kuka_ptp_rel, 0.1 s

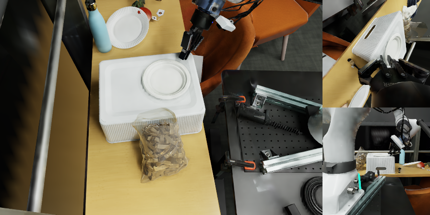R joints -17 22 -21 -121 63 119 -46, 524 -214 185, 38 56 -73, 42 60 68, 24. Camera 568 359 879, 3 -45 -89, -100 -6 -1

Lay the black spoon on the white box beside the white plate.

PTP_REL {A1 -0.13, A2 -0.67, A3 0.17, A4 0.35, A5 -1.79, A6 -0.15, A7 0.93}
GRIP(23.6)
